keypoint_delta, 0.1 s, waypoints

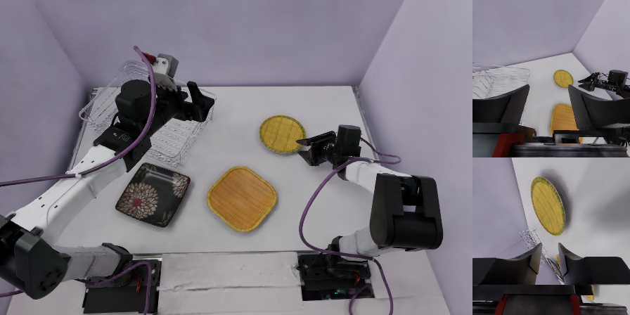R 241 761 510, -29 62 73, 24 79 -57, 38. L -96 521 503, 52 13 84, 84 -26 -48, 88. Camera 852, 2 85 52, 100 -2 0

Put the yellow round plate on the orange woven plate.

R500502501499497501501504495 L500500500
